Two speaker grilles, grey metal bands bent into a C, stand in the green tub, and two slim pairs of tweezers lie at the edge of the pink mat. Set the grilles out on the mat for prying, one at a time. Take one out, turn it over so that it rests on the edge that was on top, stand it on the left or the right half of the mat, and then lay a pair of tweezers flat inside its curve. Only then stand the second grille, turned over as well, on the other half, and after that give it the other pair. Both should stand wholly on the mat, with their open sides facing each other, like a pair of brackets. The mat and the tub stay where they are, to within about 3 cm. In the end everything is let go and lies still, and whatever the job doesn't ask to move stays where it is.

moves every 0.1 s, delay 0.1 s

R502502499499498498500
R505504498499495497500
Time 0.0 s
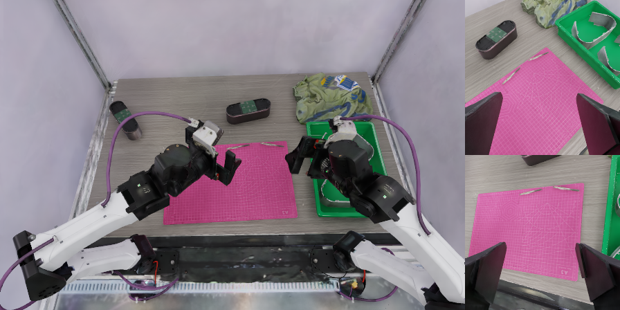C560 R541670351467547582592534518087 L491664353561523575578498437088

R511509495498490492493
R517513493497485488493
R520517488497479485489
R519519485496474483494
R517521482496471483490
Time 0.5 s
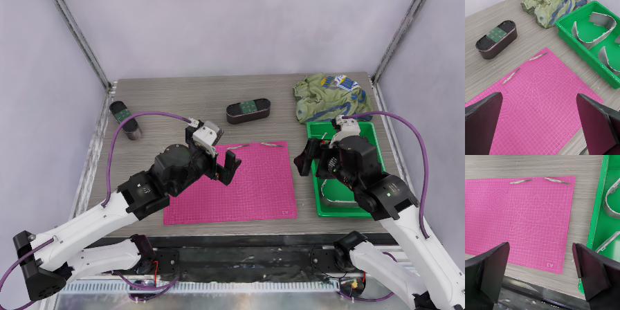C560 R548675351465555576594525525076 L491664353561523575578498437088

R515521481495469482494
R514521481495468482490
R514520482495467482494
R515517483496467483490
R515514484497467484494
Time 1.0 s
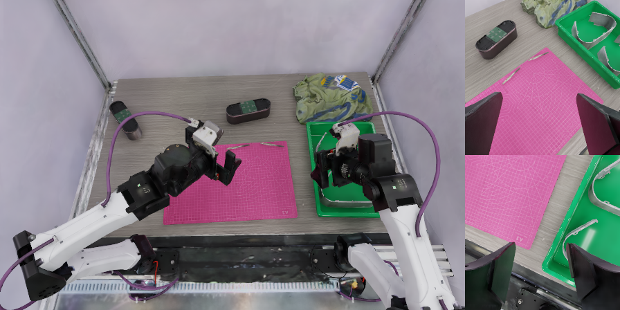C560 R556684346459569560588511546064 L491664353561523575578498437088

R516509484499467484490
R516508485499468485493
R517508485499468485490
R518509486498469485494
R519511486498469485490
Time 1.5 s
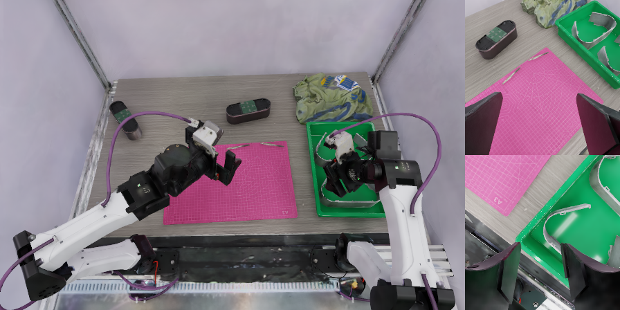C560 R564693341459582540571501571051 L491664353561523575578498437088

R519510486498470485493
R521510486498470484490
R523511486498471483494
R525513486497472483490
R527515486496473482494
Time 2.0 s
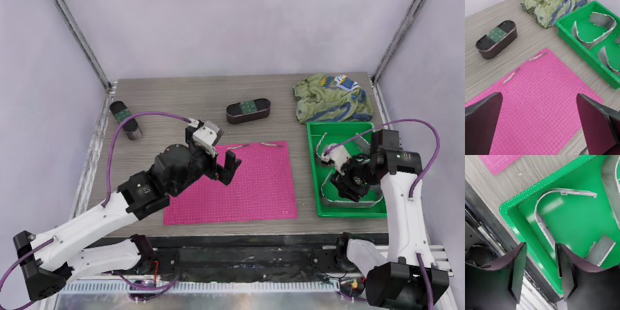C560 R571699336464590524545494589037 L491664353561523575578498437088

R525518486494474483493
R522520486493476484500
R518518487493480487500
R515515489494483489500
R512513491495486491500
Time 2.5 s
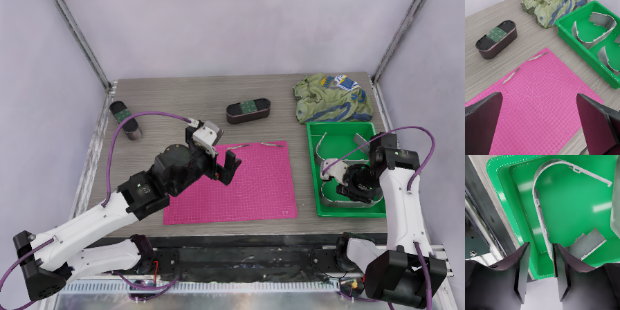C560 R579705334477596513518492598029 L491664353561523575578498437088

R510512493495488492500
R509510494496489493500
R508509496496490494500
R508509496496491494500
R507509496496491495500
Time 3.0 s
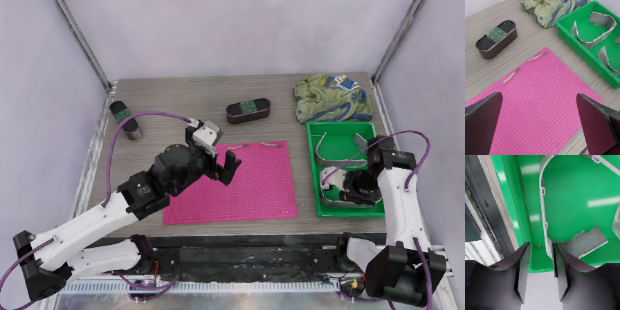C560 R583709332485599507506494600029 L491664353561523575578498437088

R505508495496492496500
R503505496497494497500
R501503496497496498500
R500502496497497499500
R499502495497497500500
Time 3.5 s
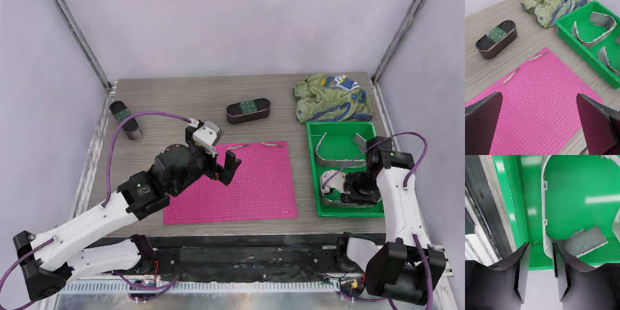C560 R585711332489599506501495600029 L491664353561523575578498437088

R498502495497497500500
R498502495497498500500
R498502496
R499501497
R499501497
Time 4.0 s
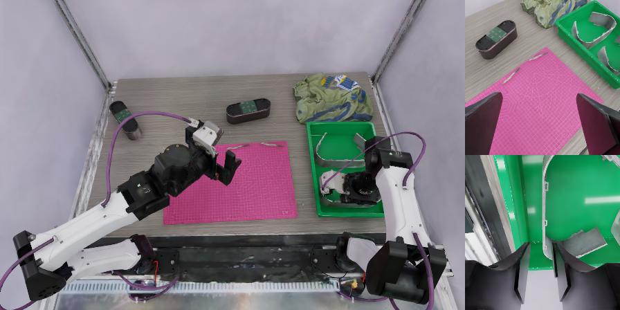C560 R585711332489599504498495600029 L491665353561523575578498437088

R499500497
R499500497
R499500497
hold
hold
hold
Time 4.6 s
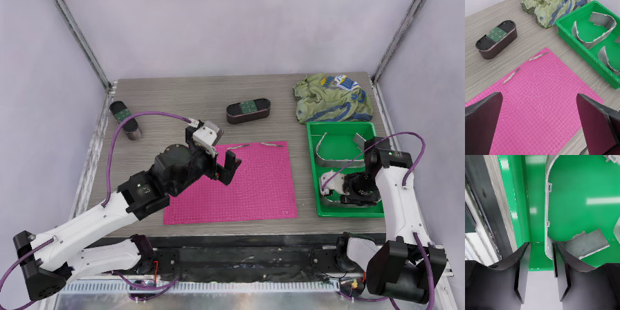C560 R585712331489599503498497600029 L491665353561523575578498437088

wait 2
R504503502501500499500
R508507503501500497500
R517517505501501493500
R524523510503501490500
R523519512503500490500
R522519514504500491500
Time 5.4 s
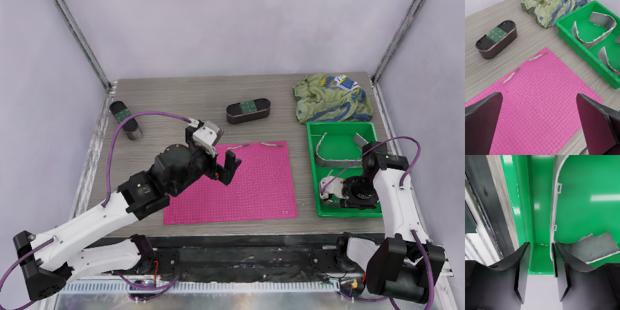C560 R587717330493600500498500600029 L491665353561523575578498437088

R518517516505500493500
R516519514505500494500
R514515513504501495500
R511512513505500496500
R509510512504501497500
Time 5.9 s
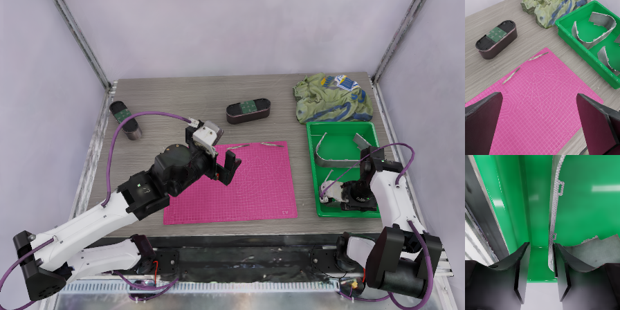C560 R591724331500600500498500600029 L491665353561523575578498437088

R508510510504501498500
R507509509503501498500
R506509508503501499500
R506508508503500499500
R505507508503500499500
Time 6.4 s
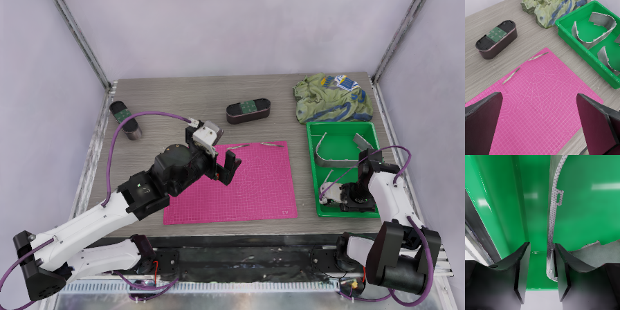C560 R592728332501600501498499600029 L491665353561523575578498437088

R505504508503500499500
R505502507
R505501507
R505501506
R504501505
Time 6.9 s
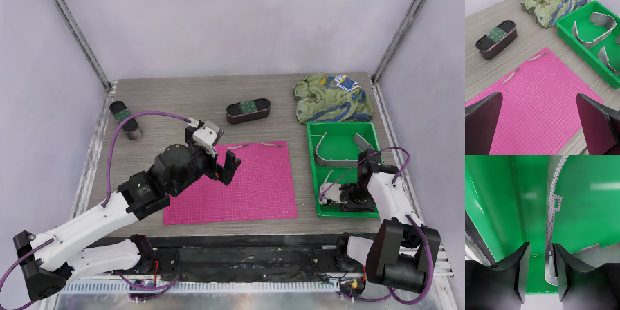C560 R592729333501600502497498600029 L491665353561523575578498437088

R504501504
R502500503501501499471
R502500502500501500471
R501500501500500500481
hold
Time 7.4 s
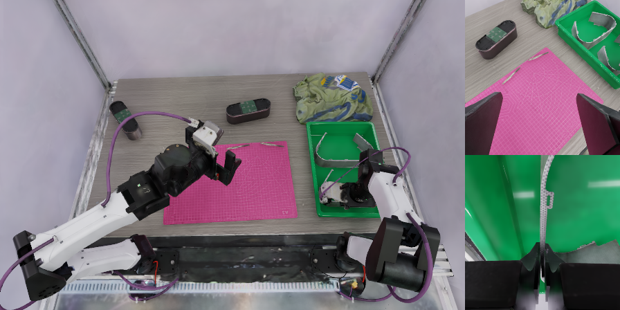C560 R593730334502600504498496600002 L491665353561523575578498437088

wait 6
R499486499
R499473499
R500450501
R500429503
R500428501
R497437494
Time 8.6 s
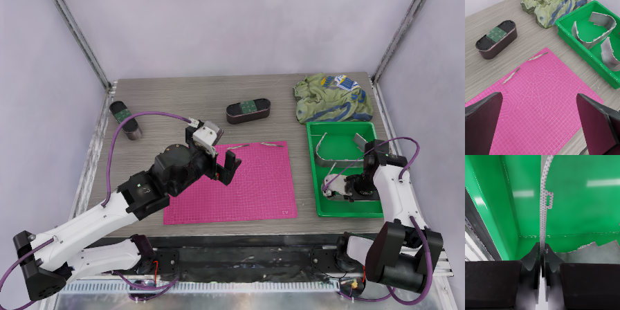C560 R594717337502600505498495600003 L491665353561523575578498437088

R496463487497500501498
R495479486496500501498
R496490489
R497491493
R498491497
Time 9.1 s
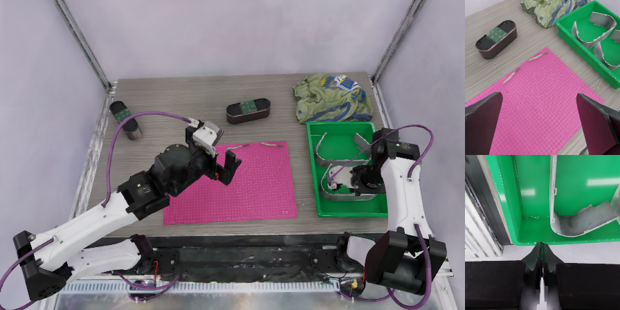C560 R594707335502600503498497600000 L491665353561523575578498437088

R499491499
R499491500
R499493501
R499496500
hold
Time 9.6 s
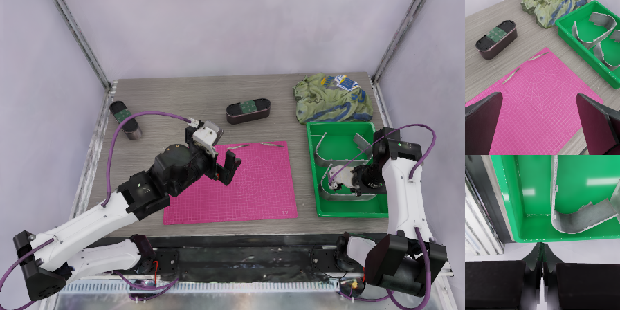C560 R594704334502600504498496600000 L491665353561523575578498437088

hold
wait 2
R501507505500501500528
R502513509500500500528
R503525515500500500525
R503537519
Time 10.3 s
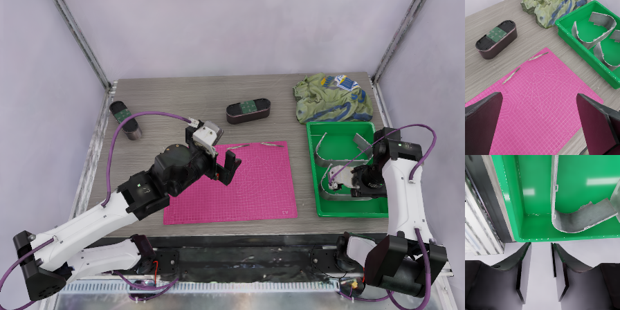C560 R594705335502600504498496600027 L491665353561523575578498437088

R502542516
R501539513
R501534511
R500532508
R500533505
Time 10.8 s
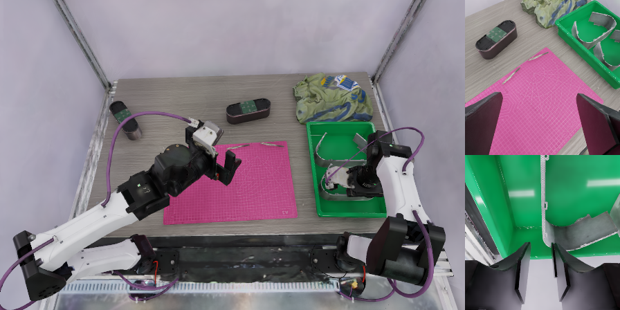C560 R595716339502600503498497600028 L491665353561523575578498437088

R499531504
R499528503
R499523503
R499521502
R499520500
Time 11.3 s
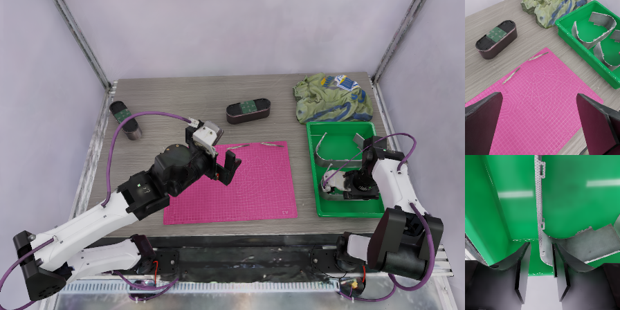C560 R595723340502600504498496600028 L491665353561523575578498437088

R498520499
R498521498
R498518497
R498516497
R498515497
